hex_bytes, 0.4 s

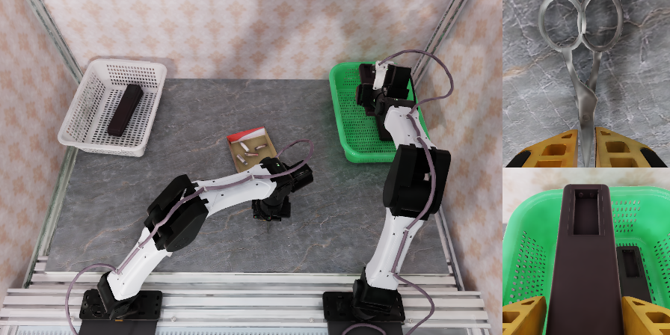R 366 830 729, 3 62 79, 100 0 -4, 47. L 53 956 374, -1 100 -1, 100 1 -7, 10. Camera 981, 0 87 49, 100 0 0

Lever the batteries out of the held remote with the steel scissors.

66C80894F7FF80D7FFFFF7F6803870801800803FFF
